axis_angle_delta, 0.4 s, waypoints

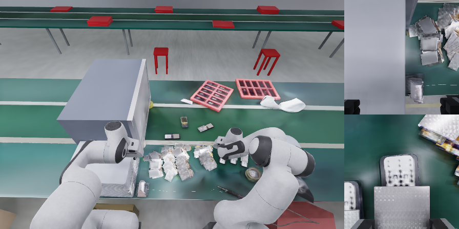R 503 -379 49, 2 -1 -100, 41 91 0, 49. L 322 273 302, -3 -1 -100, -1 -100 1, 78. Camera -96 17 1131, 67 0 -74, 1 -100 1

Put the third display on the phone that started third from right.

right position: 0.6 -0.4 -1.7; rotation: 0.10 0.28 0.96 3.7; gripper: 4.6
